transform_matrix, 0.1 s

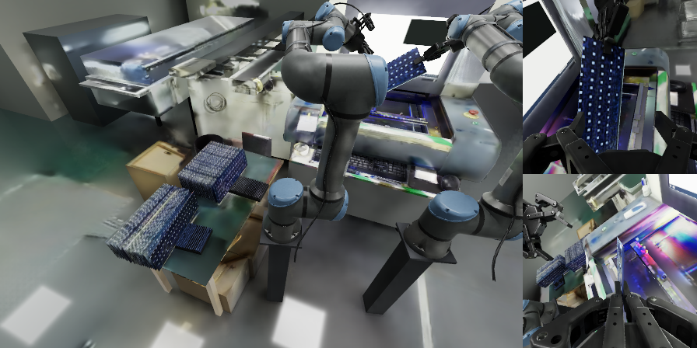R 589 -256 682, 17 76 -63, 71 -54 -45, 4. L 555 -68 691, 17 -81 -56, -97 -5 -22, 88. Camera -579 292 1007, 74 8 -67, 11 -99 0
right matrix: 0.684 0.708 0.174 0.589 0.368 -0.541 0.757 -0.256 0.630 -0.454 -0.630 0.682; gripper: 0.004
left matrix: -0.154 -0.973 0.169 0.555 -0.579 -0.050 -0.814 -0.068 0.801 -0.224 -0.556 0.691; gripper: 0.088

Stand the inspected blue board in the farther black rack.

right matrix: 0.478 0.863 0.162 0.567 0.576 -0.448 0.684 -0.254 0.663 -0.233 -0.711 0.721; gripper: 0.000
left matrix: -0.156 -0.973 0.170 0.555 -0.579 -0.049 -0.814 -0.068 0.801 -0.225 -0.555 0.691
